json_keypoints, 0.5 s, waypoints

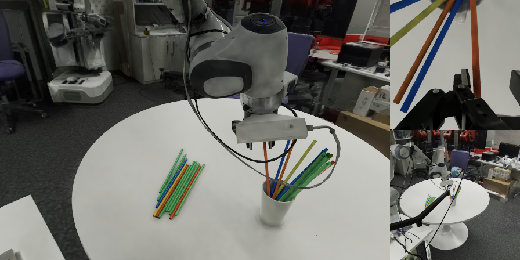R 639 -138 201, 40 8 -91, -60 78 -19, 47. Camera 133 -386 547, 62 61 -50, 71 -70 3
{"arm": {"points": [590.8, -148.0, 310.4, 658.5, -164.1, 207.1, 618.6, -112.2, 194.3]}}

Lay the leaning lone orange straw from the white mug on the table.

{"arm": {"points": [596.6, -150.5, 311.0, 666.5, -166.2, 209.1, 626.2, -114.0, 195.6]}}
